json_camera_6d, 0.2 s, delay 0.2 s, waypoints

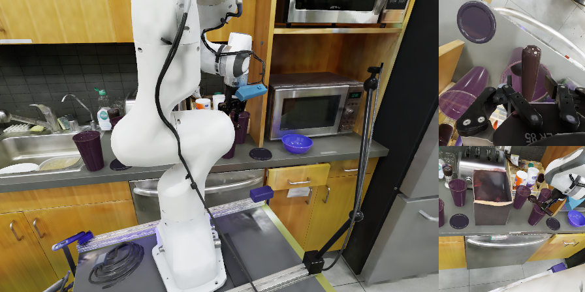R 47 -101 1000, -8 82 57, -77 31 -56, 57. Camera 710, 0 -88 -48
{"arm": {"position": [0.047, -0.101, 1.000], "rotation": [0.638, 0.479, -0.603, -0.766, 0.314, -0.561], "gripper": 0.057}}

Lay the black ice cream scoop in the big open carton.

{"arm": {"position": [0.046, -0.098, 1.001], "rotation": [0.643, 0.473, -0.602, -0.762, 0.312, -0.568], "gripper": 0.057}}
